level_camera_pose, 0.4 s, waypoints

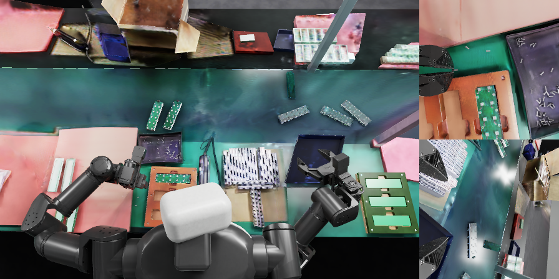R 396 1100 349, -33 56 76, 92 1 39, 92. L -317 1251 242, 1 100 2, 98 0 -21, 4. Camera 1337, -1 94 35, 100 1 0
R599775337467556576592501539092 L421813311501600502598500479004

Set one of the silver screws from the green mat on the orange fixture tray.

L424813312506600506577499437000
